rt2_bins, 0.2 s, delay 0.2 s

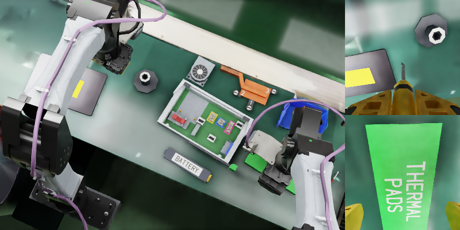R 268 -195 46, 1 0 -100, 98 -17 1, 78. L 322 256 145, 0 -1 -100, -14 -99 0, 19. Camera 57 -7 1064, 22 9 -97, 39 -92 0

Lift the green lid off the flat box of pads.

0 128 128 125 128 128 128 38 128 128 128 128 128 128 241
